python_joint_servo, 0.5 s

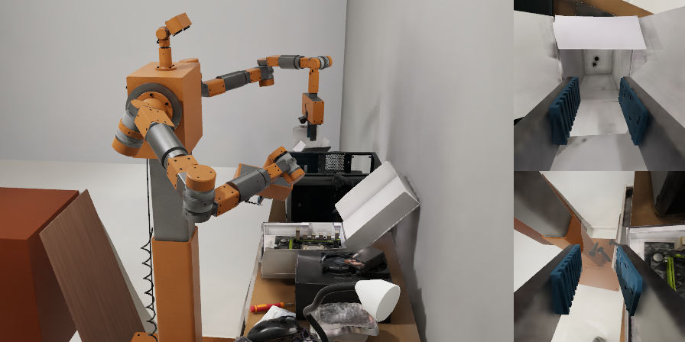R joints -27 37 21 -110 115 73 -45, 301 -211 199, -29 64 -71, 96 16 -25, 29. L joints -7 41 0 -88 86 -96 -57, 466 427 213, 0 1 -100, -29 96 1, 34. Camera 473 -1775 862, -10 93 -34, 99 10 0
right.servo_j([-0.467, 0.653, 0.363, -1.914, 2.001, 1.282, -0.783])
right.gripper.move(0.029)
left.servo_j([-0.127, 0.722, 0.003, -1.535, 1.497, -1.674, -0.987])
left.gripper.move(0.034)

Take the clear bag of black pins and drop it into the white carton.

right.servo_j([-0.471, 0.792, 0.349, -1.690, 2.294, 1.175, -1.234])
right.gripper.move(0.026)
left.gripper.move(0.033)
